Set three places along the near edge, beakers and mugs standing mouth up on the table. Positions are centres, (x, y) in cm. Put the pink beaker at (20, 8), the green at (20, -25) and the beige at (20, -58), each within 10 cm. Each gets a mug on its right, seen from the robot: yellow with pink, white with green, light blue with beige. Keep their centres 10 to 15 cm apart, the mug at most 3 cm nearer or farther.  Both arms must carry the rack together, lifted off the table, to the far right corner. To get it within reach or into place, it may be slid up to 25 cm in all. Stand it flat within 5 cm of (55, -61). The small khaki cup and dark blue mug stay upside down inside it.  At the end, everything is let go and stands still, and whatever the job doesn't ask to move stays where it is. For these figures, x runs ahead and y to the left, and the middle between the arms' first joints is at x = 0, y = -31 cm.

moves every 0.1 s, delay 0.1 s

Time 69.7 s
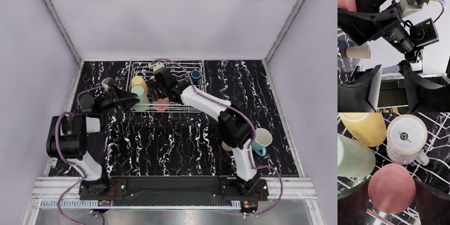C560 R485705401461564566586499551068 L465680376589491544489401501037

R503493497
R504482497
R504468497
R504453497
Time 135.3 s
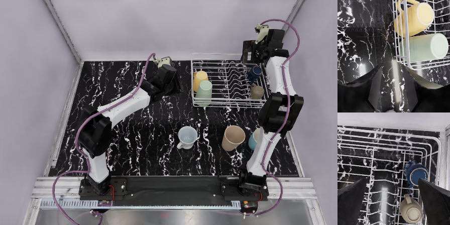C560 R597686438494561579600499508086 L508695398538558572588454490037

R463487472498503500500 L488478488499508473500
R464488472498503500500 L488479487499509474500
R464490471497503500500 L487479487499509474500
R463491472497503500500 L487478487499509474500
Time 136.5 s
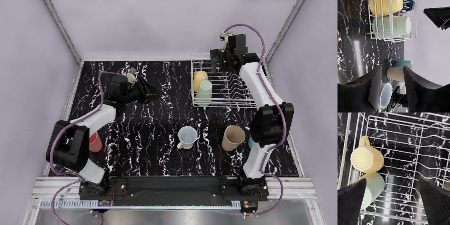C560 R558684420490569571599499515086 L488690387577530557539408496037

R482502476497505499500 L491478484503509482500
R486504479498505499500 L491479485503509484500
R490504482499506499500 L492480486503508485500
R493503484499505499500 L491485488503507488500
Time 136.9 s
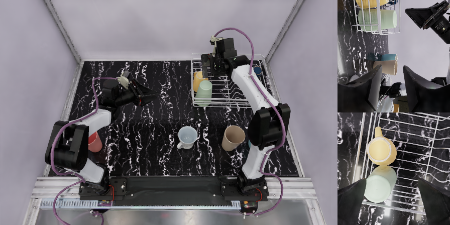C560 R549687415489572568599499516086 L484687384584517552522402497037

R491501486500504500500 L490489489502506489500
R493498488501504500500 L492491490502506489500
R495500488501505500500 L493494491501505490500
R495499489501504500500 L493498493499505490500
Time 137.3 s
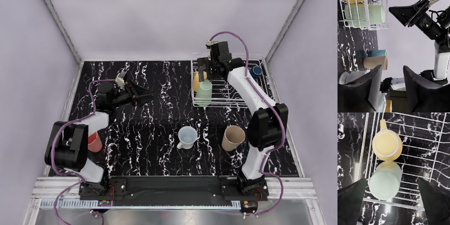C560 R546690412490574566599499516086 L481683381587508549511401497037

R495496490501504500500 L494499494499505490500
R495494491502504500500 L493500494499505490500
R497494492502504500500 L494501495499504492500
R497495492501503500500 L494499494499505491500
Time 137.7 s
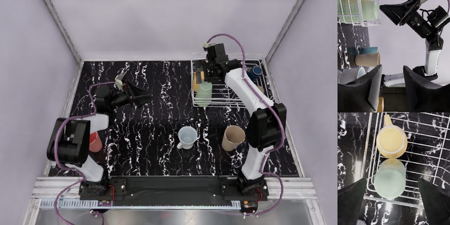C560 R543691410490575565599499516086 L480683380589501546501400499037

R498497491500503500500 L494498494499505489500
R500497492500503499500 L495500495500504491500
R501497492501503499500 L496501496500503494500
R502497493501504499500 L497498496502502497500
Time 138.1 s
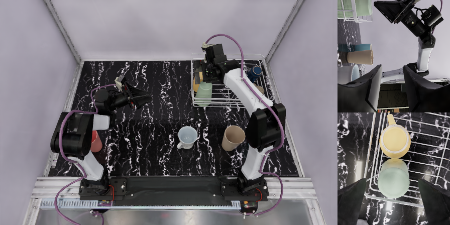C560 R542691410489575565599500517086 L479683379590494543492400503037

R503497493501504499500 L497498498
R503496493501504499500 L497502499
R503497493501504499500 L497504500
R503496494501503500500 L498505500
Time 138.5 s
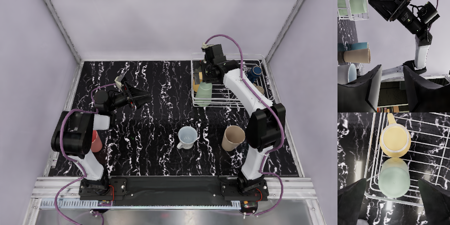C560 R541692409490575565599499516086 L479681378590491542490401500037

R503494496 L499505500
R502494499 L500504500
R501497500
hold
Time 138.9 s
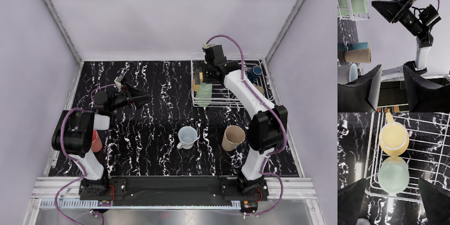C560 R542690408492574566599499513086 L478682378590491542490401500037

R500502500
R500502500
R500502500
R500502500
R500502500
R500502500
R500502500
R500502500
R501510501
R502518502
R501529503
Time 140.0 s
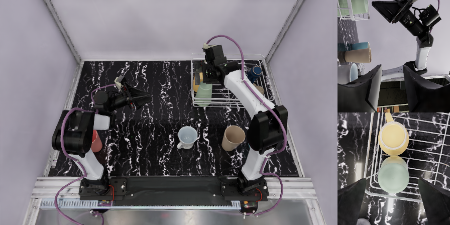C560 R542691408492575566599499513086 L478682378590491542490401501037

R500533506
R499529509503499501500
R498525511504499501500
R497516513505500502500
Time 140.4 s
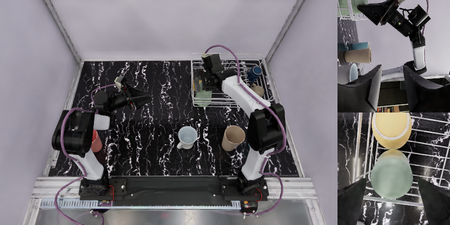C560 R543703405493578563599498513086 L478682378590491542490401501037

R497512513505500502500
R498508511504500501460
R499505510503499501460
R499504509502499501460
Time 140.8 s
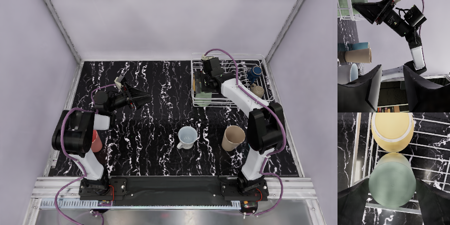C560 R543705407493576565599499513071 L478682378590491542490401500037

R499504508502500501460
R498504508502499501460
R498504508502499501460
R499504507
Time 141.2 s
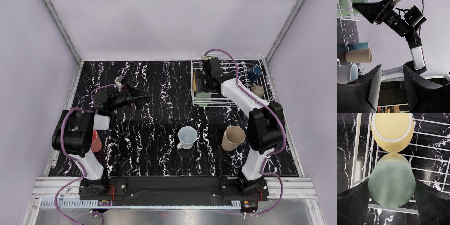C560 R543705407492576565599499513067 L478682378590491542490401500037

R498504506
R498493505
R499482502
R500468500
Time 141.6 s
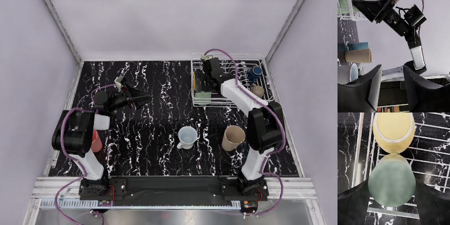C560 R542705408492574567599499513067 L478682378590491542490401501037

R500453500
R501444499
R502440496500501501490
R503442493498501503490
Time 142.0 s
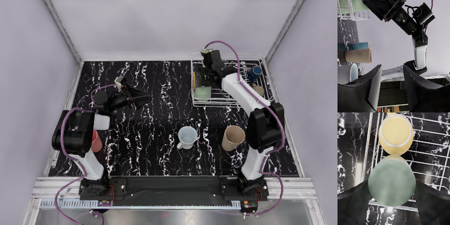C560 R541695410491574567599500514067 L478682378590491542490401501037

R503444491497501504490
R501447487496501509490
R499451481494501513490
R497455476492502516490
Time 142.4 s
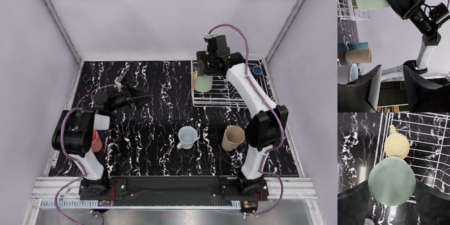C560 R541678412487571569599504514067 L478682378590491542490401501037

R492463472491502521490
R488471469491502525490
R485484465490502528490 L504499500
R483484462492502530490 L509499500
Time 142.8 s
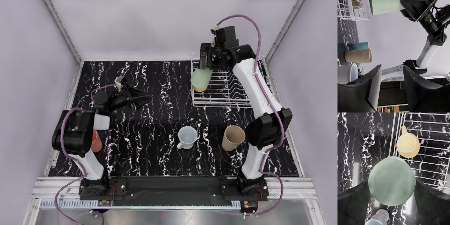C560 R539670409475571566597523512067 L478682378590491542490401501037

R481480462496502532490 L518499501
R479471468500502534490 L526498502
R477468473503502535490 L526497503
R477469476503502535490 L521495506
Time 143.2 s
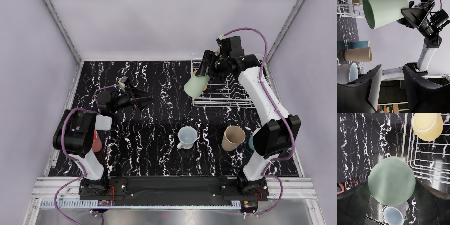C560 R535674399460569560588547505067 L483683377591492540490400502037

R477474477503502535490 L512494509502496500500
R476475477503502535490 L506492510503496500500
R477474478503502535490 L503491510503497499500
R477471479504502536490 L503490508504498499500
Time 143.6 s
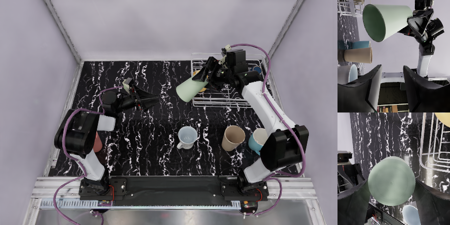C560 R530676393445557560572570499067 L486685377591494541491400504037

R478469480505502536490 L503489507504498499500
R479469480506501535490 L503489506504498499500
R483467486506500527490 L503490505503499499500
R485465488506500525490 L502494502
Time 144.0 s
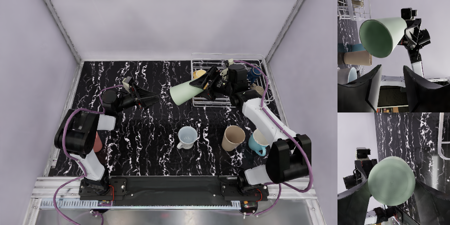C560 R526679387434541563549587495067 L487683379590493542491400502037

R485465488507500523490 L501497501
R485470484506500522490
R487472485505499517490
R488470487505498517490
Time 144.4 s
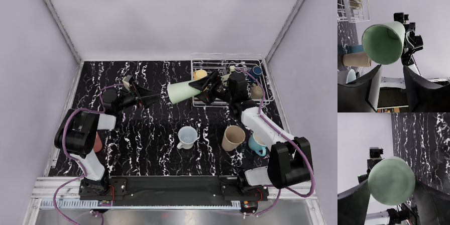C560 R523678386430528565533594495067 L487682379590492542491400501037

R490470488506499518490
R489475485505499519490
R490476486504498516490
R491472488505499518490
